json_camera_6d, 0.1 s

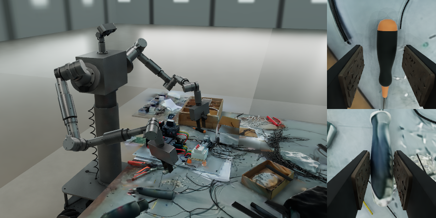R 25 300 1538, 24 80 55, 71 24 -66, 23. L 258 122 2074, 15 92 36, -72 35 -59, 40. Camera 865, 0 -94 -34
{"right": {"position": [0.025, 0.300, 1.538], "rotation": [0.658, -0.550, 0.515, 0.715, 0.239, -0.657], "gripper": 0.023}, "left": {"position": [0.258, 0.122, 2.074], "rotation": [0.673, 0.168, -0.720, -0.724, 0.349, -0.595], "gripper": 0.040}}

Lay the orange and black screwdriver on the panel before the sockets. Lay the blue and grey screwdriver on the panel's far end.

{"right": {"position": [0.025, 0.300, 1.538], "rotation": [0.657, -0.550, 0.516, 0.715, 0.238, -0.657], "gripper": 0.016}, "left": {"position": [0.258, 0.134, 2.078], "rotation": [0.674, 0.172, -0.719, -0.724, 0.349, -0.595], "gripper": 0.039}}
